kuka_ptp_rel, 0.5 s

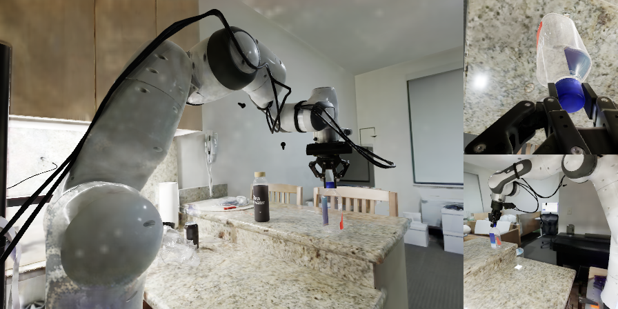R joints -4 23 1 -85 8 126 -24, 756 -20 470, 30 9 -95, -31 95 0, 30. Camera -87 -350 569, 71 70 3, 70 -71 -4

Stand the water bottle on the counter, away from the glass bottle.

PTP_REL {A1 0.04, A2 -0.10, A3 -0.04, A4 -1.18, A5 0.20, A6 1.45, A7 0.05}
GRIP(71.0)
